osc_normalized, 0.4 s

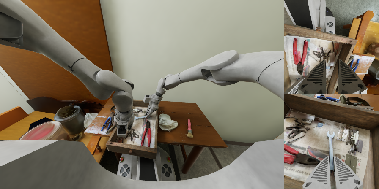R 305 -11 26, -5 38 -92, 99 14 0, 14. L 104 142 119, 27 16 -95, -7 99 14, 45. Base. Camera -239 22 582, 86 1 -51, 0 -100 -1

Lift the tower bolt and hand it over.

[-0.023, -0.015, 0.047, 0.007, 0.009, 0.005, 0.56, 0.060, 0.043, -0.183, -0.014, -0.004, -0.003, 0.23, 0.000, 0.000, 0.000]
